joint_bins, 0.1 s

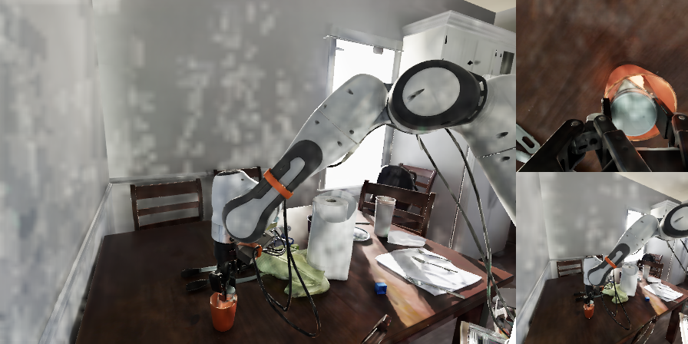R joints 2 31 10 -109 -8 141 6, 619 127 101, 1 0 -100, -22 98 -1, 44. Camera 174 570 572, 61 -77 -20, -78 -62 3

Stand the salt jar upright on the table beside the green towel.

128 127 128 128 128 127 128 14
